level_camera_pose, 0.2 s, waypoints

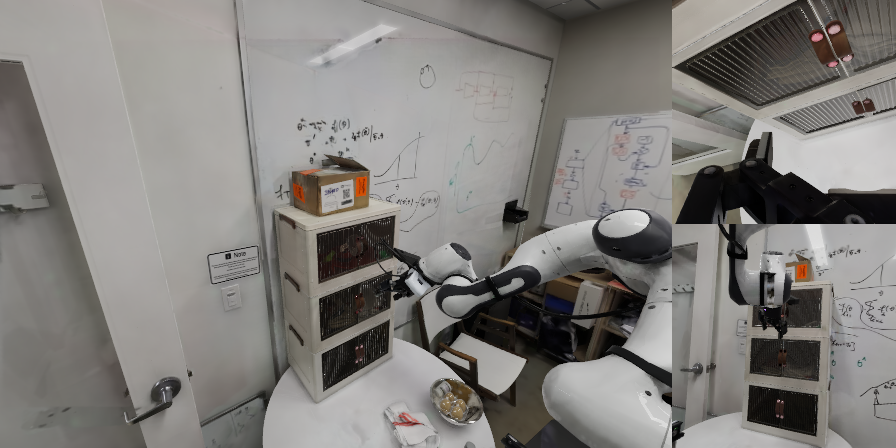R 172 569 864, -58 71 40, 81 46 37, 87. Camera 1105, -1 31 95, 100 2 0
R543642466442571540581546537087

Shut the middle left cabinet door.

R546641463444573540583543536087
